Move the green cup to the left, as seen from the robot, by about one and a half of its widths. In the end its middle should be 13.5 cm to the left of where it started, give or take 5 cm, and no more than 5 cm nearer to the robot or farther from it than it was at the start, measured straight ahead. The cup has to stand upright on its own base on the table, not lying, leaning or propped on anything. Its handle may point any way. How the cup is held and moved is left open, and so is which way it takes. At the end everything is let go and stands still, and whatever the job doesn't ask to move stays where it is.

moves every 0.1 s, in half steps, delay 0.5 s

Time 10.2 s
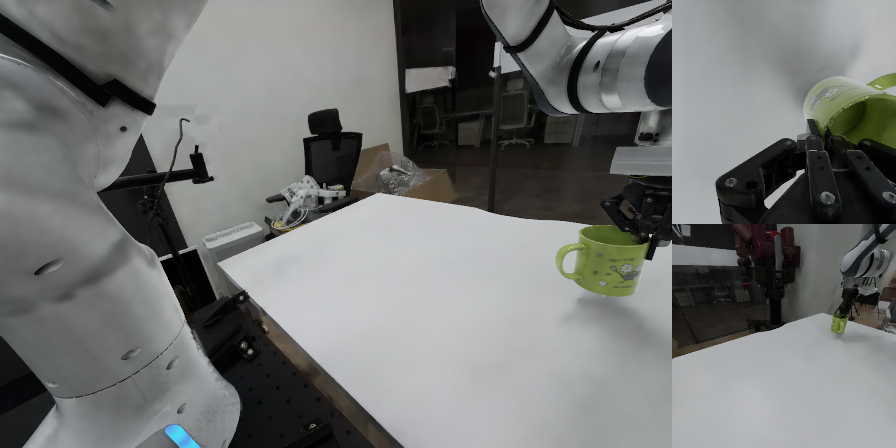C522 R616570346499600499431500573006e511454323

R462500545
R449498556
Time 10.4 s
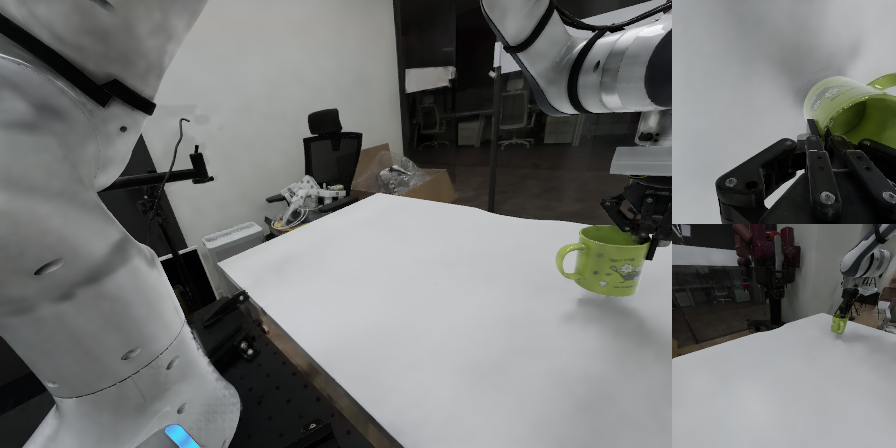C522 R616570346499600499432500573006e510454323

R435496565
R427492564
R429490557
R427496554
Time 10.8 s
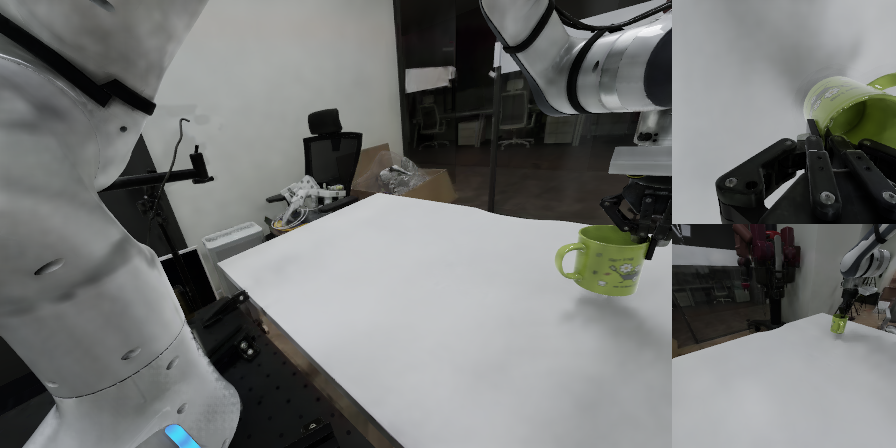C522 R616570347499600499432500573006e510454324

R428502552
R432508547
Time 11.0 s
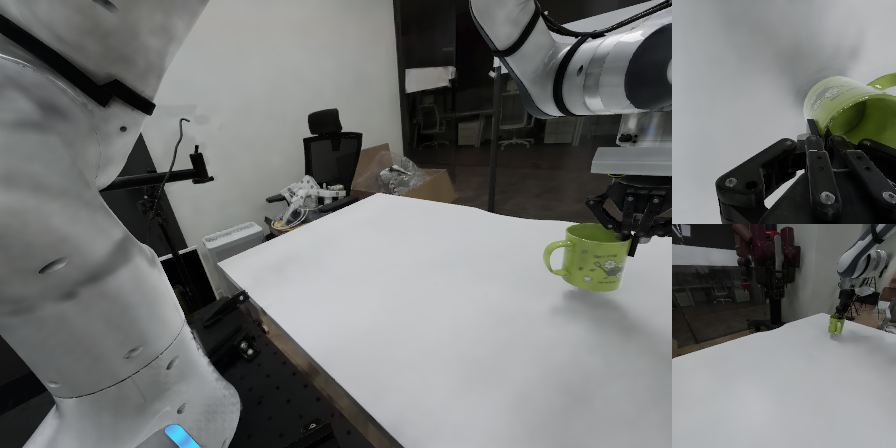C522 R612571354498600499432500573006e509453326

R447506534
R458514521504500496494
